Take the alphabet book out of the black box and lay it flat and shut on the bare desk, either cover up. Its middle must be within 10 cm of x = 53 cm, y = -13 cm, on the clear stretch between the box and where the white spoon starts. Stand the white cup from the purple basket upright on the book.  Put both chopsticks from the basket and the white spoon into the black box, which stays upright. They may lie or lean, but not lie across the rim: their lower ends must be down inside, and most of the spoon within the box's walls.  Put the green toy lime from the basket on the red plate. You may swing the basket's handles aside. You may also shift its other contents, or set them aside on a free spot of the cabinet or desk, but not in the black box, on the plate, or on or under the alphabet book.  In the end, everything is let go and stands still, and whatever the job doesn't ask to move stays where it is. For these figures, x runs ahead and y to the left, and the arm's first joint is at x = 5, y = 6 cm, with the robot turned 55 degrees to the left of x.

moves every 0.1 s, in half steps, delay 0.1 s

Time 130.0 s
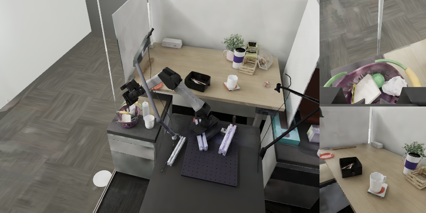C541 R439799600443571541563505578028

R510482521499560512510
R506484521499560512506
R504488519499560512510
R500490522500560514506
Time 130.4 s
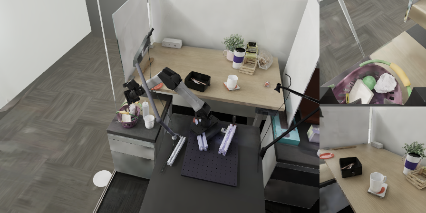C541 R441797604454570555581508557041

R502500523498560513511
R507510519498560511506
R507514519499560512509
R504510519501560513505
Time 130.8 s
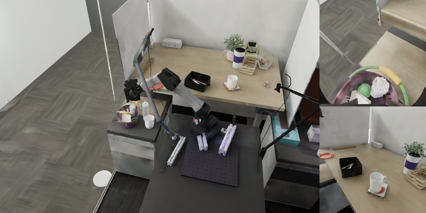C541 R443798609469569565594511533053

R500516514501560513506
R497518512503556514500
R494516506506544513500
R494518501504536512500
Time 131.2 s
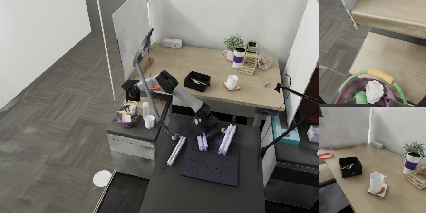C541 R444801612485569571599514507058

R494516498503528509500
R492516497504526508500
R493516493504524508500
R493518493504522508500
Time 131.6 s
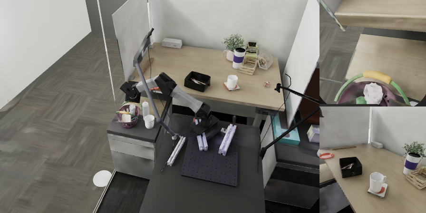C541 R445803613493568573598517495058

R494518491503520507500
R494512491504514505500
R491506492505510503500
R492502490503506502500
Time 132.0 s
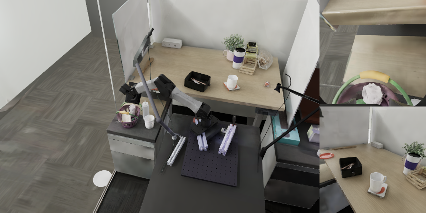C541 R445806613497568573598518488058

R491500489
R492502487
R493504488
R496506488
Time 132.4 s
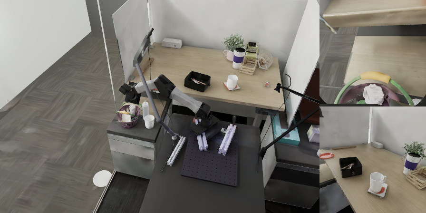C541 R444805613497567574597519487058

R498506492
R502504497
R504504501
R503502502
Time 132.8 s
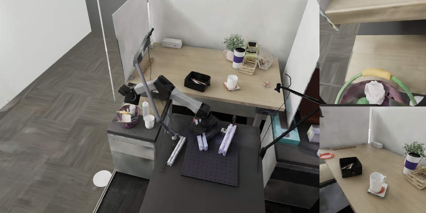C541 R443806612497567574597520486058

hold
R498524511499500502500
R492546519498500503500
R492544519
R496544517
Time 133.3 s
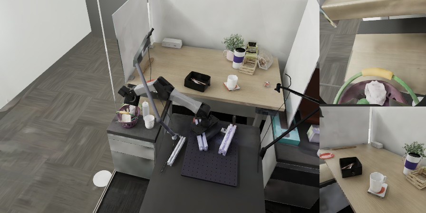C541 R443812612497567574597519486058

R492532519498500506500
R489516519497500508500
R494514520498500506500
R497516519
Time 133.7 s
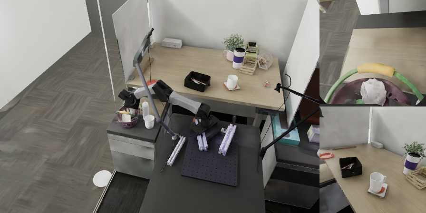C541 R442817612497567574597519486058

R498518518
R499514516
R499510516
R496506517
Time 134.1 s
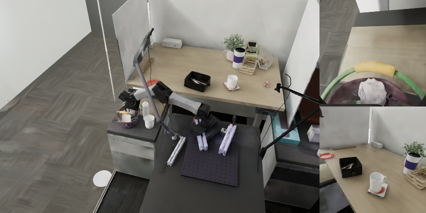C541 R442821613498567574597519486058

R496508517
R496510517
R499512516
R499506516
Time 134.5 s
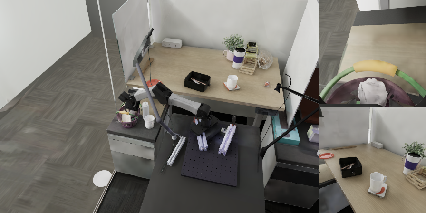C541 R442823613497567574597520486058

R499500516
R499494516
R499492516
R500494514
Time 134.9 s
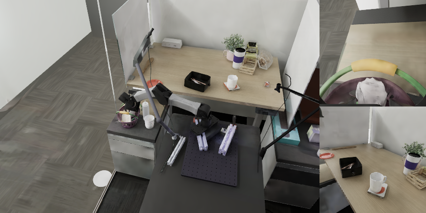C541 R442824613497567574597520486058

R500494514
R501496510
R500494507
R496494502
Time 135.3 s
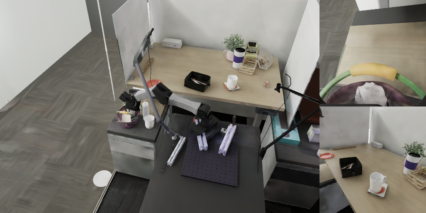C541 R442824615497568573597521485058

R496494499
R496494499
R496494499
R497494501
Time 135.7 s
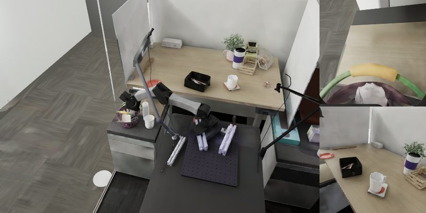C541 R442824615496568573597521486058

R497494501
R497494501
R497494501
R497494501
R497494501
R497494501
R497494501
R497494501
R497494501
R497496501
R497496501
R499496502
hold
R503500499500500500460
R501500498500500500460
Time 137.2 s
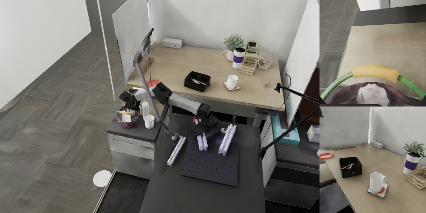C541 R442823615496568574597522486046

R503500499498500499460
R503500499498500499460
R501500498500500500460
hold
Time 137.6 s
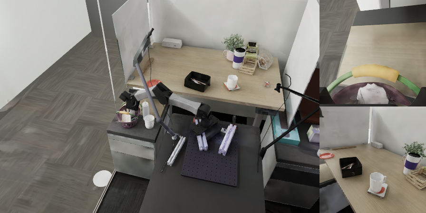C541 R442823615496568573597521486045

R496478502501500503490
R492456504502500504490
R492434504
R492416502
R493408503
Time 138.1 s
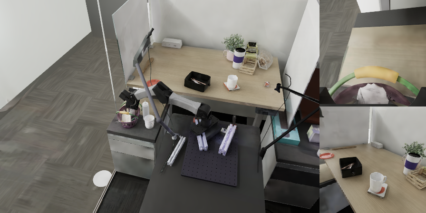C541 R442818615496568573597521486044

R496408502
R500416500
R504424498
R512422501503496499490
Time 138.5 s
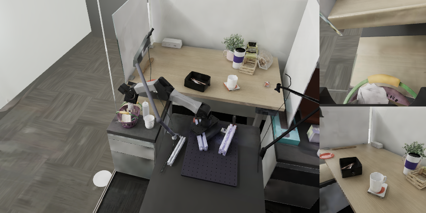C541 R440803616494567574596524486044

R517412507506492499490
R523394513513486499490
R528382523516482501490
R537380527517480497490
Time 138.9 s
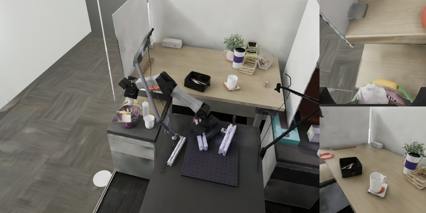C541 R442788617488562577596527493044

R544386527516480494490
R544394524516478491490
R543400519517476489490
R529438510509482489490
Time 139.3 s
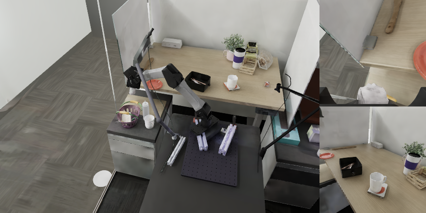C541 R447768622480554582596528505044

R519474503504488491490
R510504499500492493490
R509520497497496493490
R508516498497498493490
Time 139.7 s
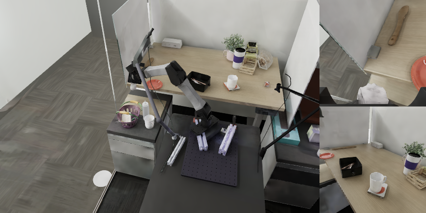C541 R448763622477552582596526510044

R507512500
R507510500
R507510500
R506510502
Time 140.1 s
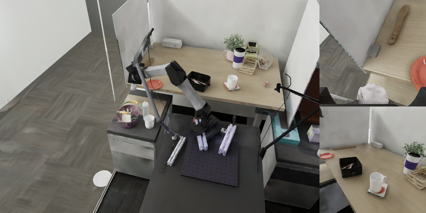C541 R449764622477553582596525511044

R504506501
hold
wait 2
R529502496499502502490
R559500491497506501490
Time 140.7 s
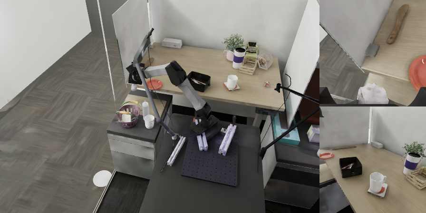C541 R450765622478554582597524510044

R568492492499506502490
R566470498502508508490
R567460497502508511490
R562464493502508508490
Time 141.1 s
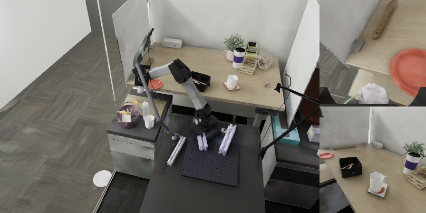C541 R464767620483556581598521506043

R564470494502508508490
R568476492500508507490
R563480492500508507490
R564478494501508510490
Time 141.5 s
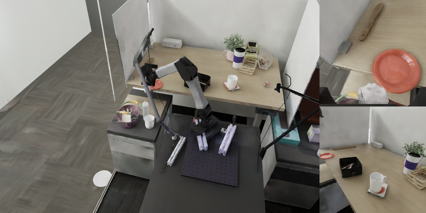C541 R477766618487557581598520502043

R567478494501508510490
R560480492499508509490
R564480502499512509490
R567480508499514509490
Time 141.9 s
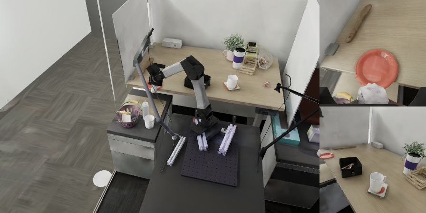C541 R489764617490558581598521497043

R558484510497514508490
R557484526496518507490
R557486538494522506490
R545486537496520507490
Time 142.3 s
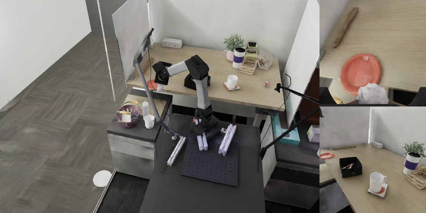C541 R502765619498562578597519487043

R537476553498524511490
R529468565498526513490
R519468565501524513490
R522480568501526510490
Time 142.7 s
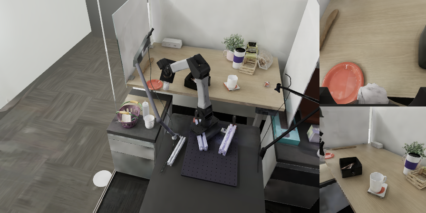C541 R511762627507564576594520474043

R522496558496524507490
R522500558496522507490
R511496548500516507490
R504500541503512507490
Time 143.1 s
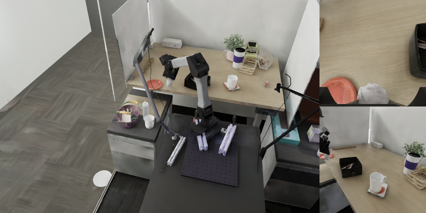C541 R518762633516568572591519463043

R499508533503510507490
R501514532501510506490
R502514530501508506490
R496510528503506507490
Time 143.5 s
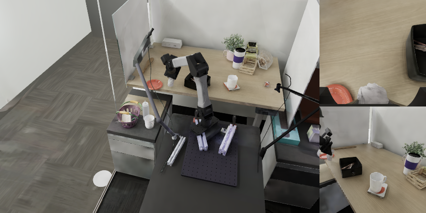C541 R520764635518569570590518459043

R491510525504504505490
R490512522504504505490
R492518519504502505490
R493520517
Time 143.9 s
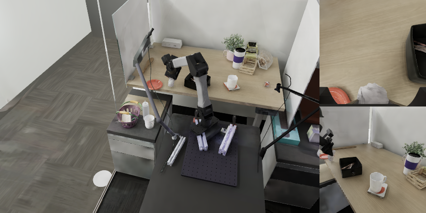C541 R520765637518568572589520459043

R496522509
R498526503
R498526503
R498526503
R498526503
R498526503
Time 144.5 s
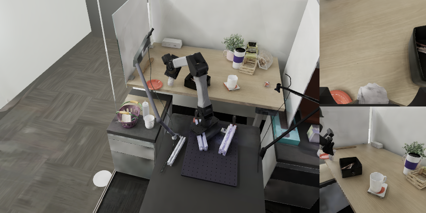C541 R520765638517567573589522459043

R499520502
R499510502
hold
hold
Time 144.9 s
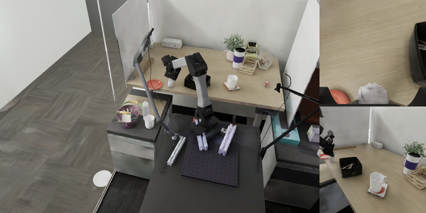C541 R520767638517568572589521459042

hold
hold
R500500500500500500521
R500500500500500500521
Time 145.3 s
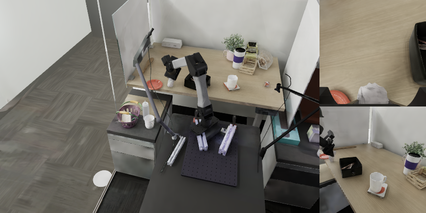C541 R520767638517568572588521458043

R500500500500500500520
hold
hold
hold
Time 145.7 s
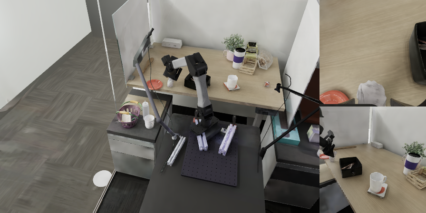C541 R520767638517568572588522458063

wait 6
R492496473
R481494446
R473488425
R457468416503496502500
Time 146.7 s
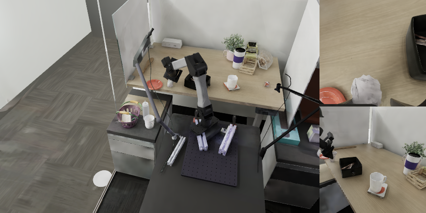C541 R520772631519571568589517457063

R434458440507492507500
R423464461507488507500
R419478470506486506500
R411484479503482507500
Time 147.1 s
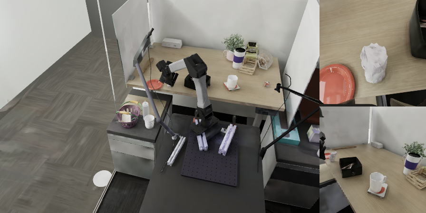C541 R510771622513571569591519463063

R401490490503480507500
R396496493500478507500
R421492493499484504500
R419490492498482506500
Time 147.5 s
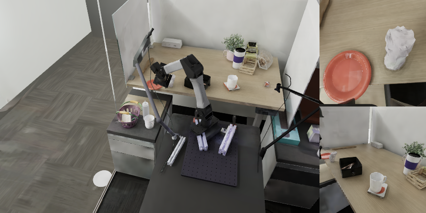C541 R498773620506572569593520471063

R410490491500480507500
R392496488500476507500
R415494487499480504500
R415494487499478504500
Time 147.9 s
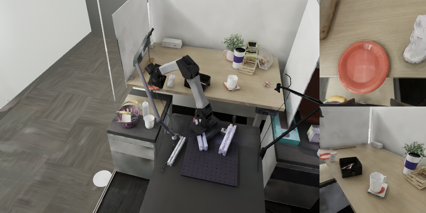C541 R486775619499573568595522477063

R411494489499478504500
R396496486498474506500
R417494483498478503500
R419500477496476502505
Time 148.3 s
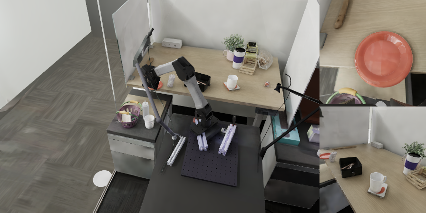C541 R475778618492575566596523485063

R415504480498474503505
R399510478497472505500
R422504477498476503500
R425512472498474503500
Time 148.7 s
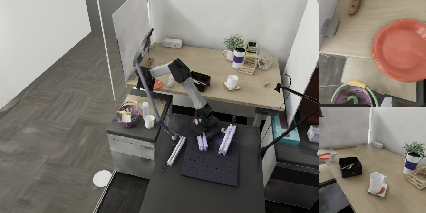C541 R465782616486576563597524493068

R423518471499474504500
R413530468498470506500
R429520470498474503500
R434524466498474503500
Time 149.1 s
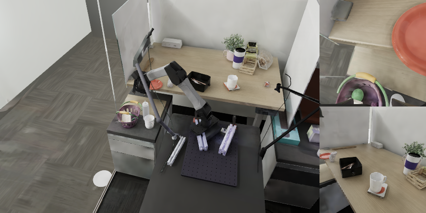C541 R457789613479578559597525502068

R430524468499474504500
R421534464500470507500
R436524467499474504500
R439530462498474503500
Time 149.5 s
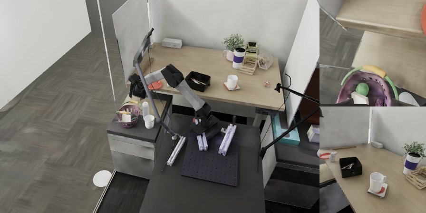C541 R450797609472579555596527510068

R434532466499474504500
R427534466500474507500
R438526466499476504500
R453526469501480503500
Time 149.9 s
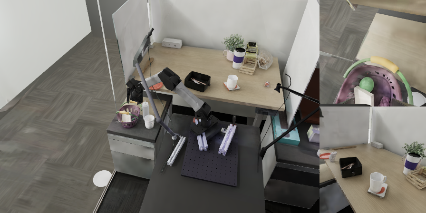C541 R444805605467580550594528518068

R459520478502486504500
R464516486504488505500
R467514485502490504500
R468512483503490502500
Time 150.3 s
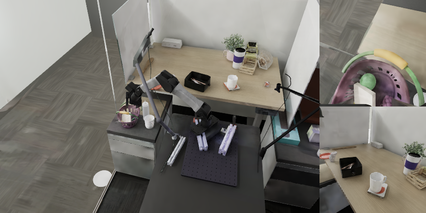C541 R442811604465580548594529520068

R467506485505490503500
R467502485504490505500
R468500486504490505500
R468500486503490502500
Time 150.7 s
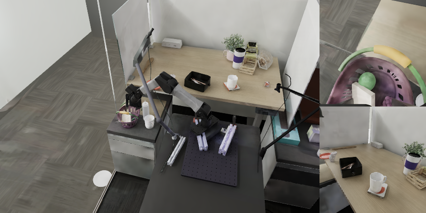C541 R441814604464580548593530521068

R471504486503490502500
R472500484503492502500
R474492485503492502500
R473488487503492502500
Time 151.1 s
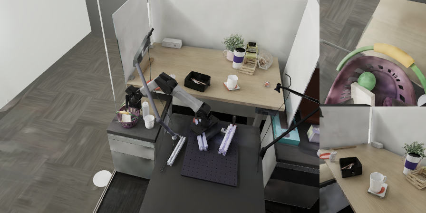C541 R441816603464580548593529521068

R473486489505492503500
R473486489505492503500
R474486488503492502500
R478488490503494502500
R486492493
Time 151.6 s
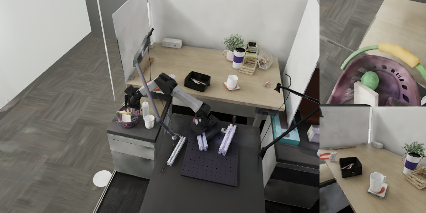C541 R438815602461579548592530524068

hold
hold
R503502502
R502502504
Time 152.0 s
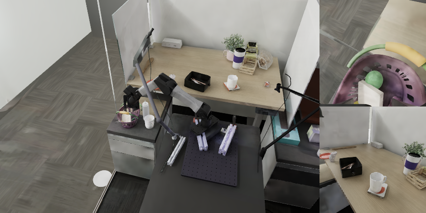C541 R437815601461579548592530525068

R502502504
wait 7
R498514503497514505500
R494528506494528508500
R490540508491540513494
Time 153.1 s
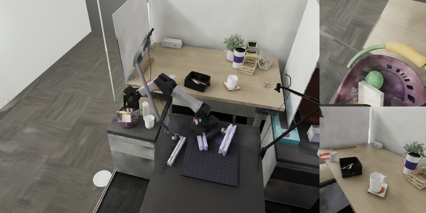C541 R436816602461579548592532522068

R491544511490548515494
R489542512491544513500
R486534517495536511500
R484524521499526509500
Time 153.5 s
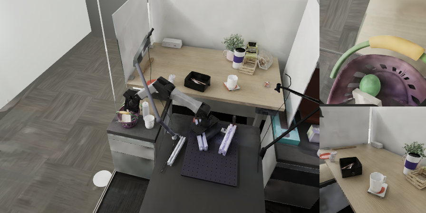C541 R436825604468580551593536502062

R486518522500516507500
R490508515501510506500
R494510516501508503500
R497514515502506501500
